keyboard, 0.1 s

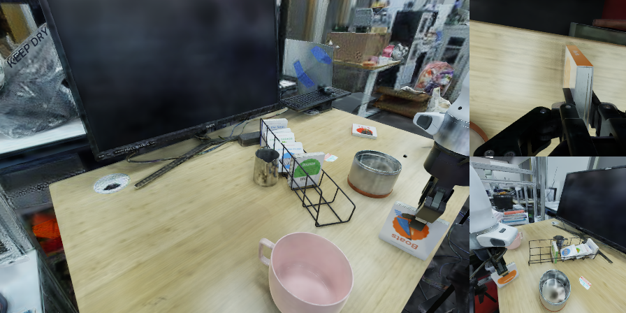R 368 346 331, -1 100 0, -67 0 -75, 17. Camera 428, 1 53 85, 100 -2 0

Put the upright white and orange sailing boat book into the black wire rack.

> r15 x17
